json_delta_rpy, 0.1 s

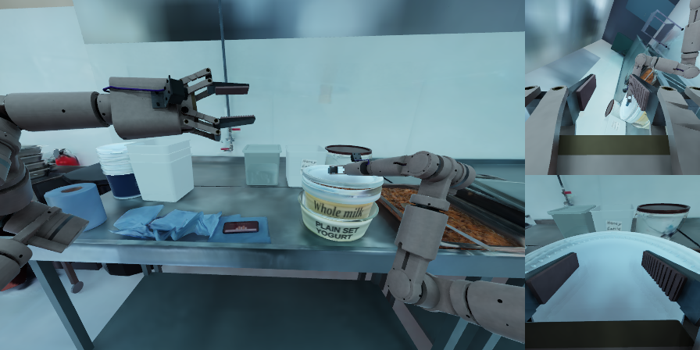R 709 -297 236, 94 10 -34, 9 -100 -2, 81. L 378 32 466, 30 -95 4, -43 -18 -88, 50. Base. Head 0 19. Camera 44 1 452, 94 1 -33, 0 -100 -1

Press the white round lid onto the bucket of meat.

{"right": {"position": {"x": 0.1, "y": 0.5, "z": 2.8}, "rotation": {"roll": -0.3, "pitch": 0.8, "yaw": 0.3}}}
